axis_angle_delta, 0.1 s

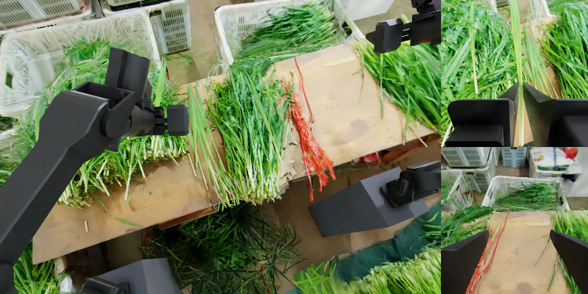R 349 -408 277, 76 -1 -65, -1 -100 0, 86. L 332 189 201, 47 -19 -86, -32 -95 4, 5. Camera 19 134 656, 40 -14 -91, -32 -95 0

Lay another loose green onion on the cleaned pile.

right position: 0.0 0.0 0.0
left position: -2.3 -6.4 -0.6; rotation: -0.82 0.07 0.56 5.5; gripper: 0.3
